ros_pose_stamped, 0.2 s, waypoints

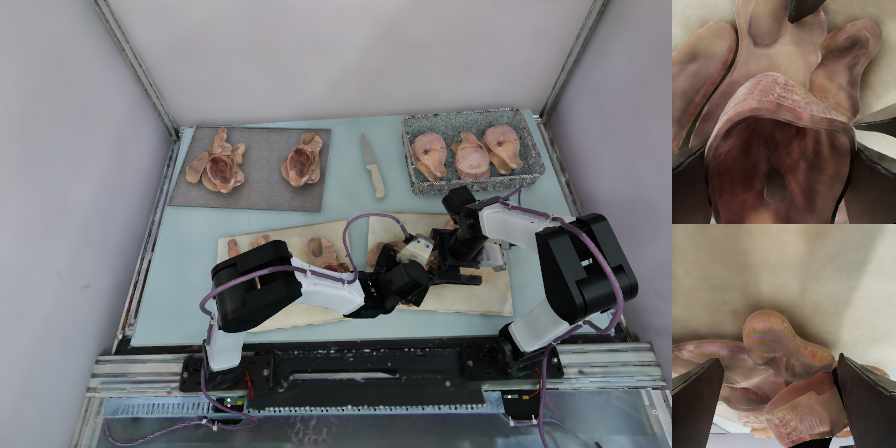R 230 -172 27, 2 16 -99, -100 6 -1, 83. L 208 -105 28, 69 -44 -58, -56 -83 -4, 76. Camera -200 16 931, 53 4 -85, -2 -100 -6
right_pose: {position: {x: 0.2302, y: -0.1725, z: 0.0270}, orientation: {x: -0.685, y: 0.724, z: 0.051, w: 0.064}}
right_gripper: {position: 0.0827}
left_pose: {position: {x: 0.2079, y: -0.1051, z: 0.0281}, orientation: {x: 0.848, y: -0.270, z: 0.442, w: 0.116}}
left_gripper: {position: 0.0755}

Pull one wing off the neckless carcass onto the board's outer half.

right_pose: {position: {x: 0.2248, y: -0.1649, z: 0.0253}, orientation: {x: -0.686, y: 0.720, z: 0.070, w: 0.076}}
right_gripper: {position: 0.0832}
left_pose: {position: {x: 0.2021, y: -0.0848, z: 0.0071}, orientation: {x: 0.860, y: -0.291, z: 0.413, w: 0.077}}
left_gripper: {position: 0.0540}
